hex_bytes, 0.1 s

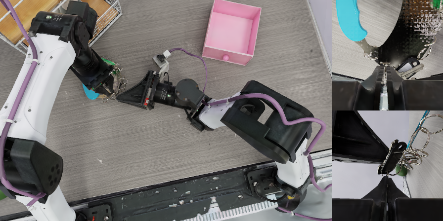R -116 643 148, -97 3 24, 3 100 -2, 1. L -159 640 169, 4 99 -9, 74 3 67, 2. Camera 745, 1 99 17, 100 -1 0

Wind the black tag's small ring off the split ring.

800800800800800800FFF8068017FD7F97FF7F3FFF
